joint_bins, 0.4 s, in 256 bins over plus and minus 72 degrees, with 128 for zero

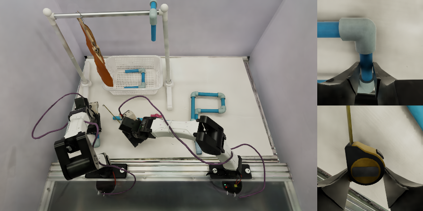R joints 74 125 99 -42 14 28, 157 151 58, 32 29 -90, 68 -73 1, 55. L joints 20 75 39 -40 1 10, 196 382 41, 23 6 -97, 19 -98 -2, 21. Camera -164 49 967, 49 0 -87, 0 -100 0

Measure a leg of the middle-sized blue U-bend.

128 128 128 128 128 128 88 131 118 122 118 136 166 0
